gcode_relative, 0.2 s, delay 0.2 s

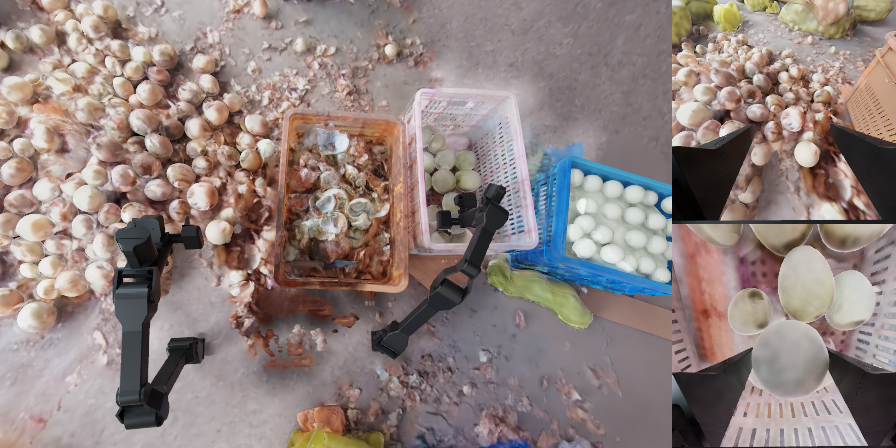R 397 -572 107, 11 -7 -99, 0 -100 7, 72. L 357 312 299, 78 2 -63, 4 -100 1, 86. Camera 171 6 1181, 20 -14 -97, -2 -99 14

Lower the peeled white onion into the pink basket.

T1 G91 G1 X0.0 Y0.0 Z0.0 A0.1 B-0.1 C0.1 S86.0
